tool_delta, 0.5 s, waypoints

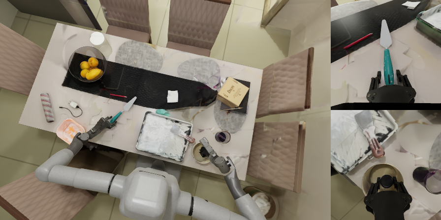R 265 1232 -70, -19 94 29, 82 -1 57, 38. L -405 1334 144, 57 59 57, 71 0 -71, 47. Camera 1354, 0 99 16, 100 0 0

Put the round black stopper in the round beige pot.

R471487552501499501462 L500500500500500500505
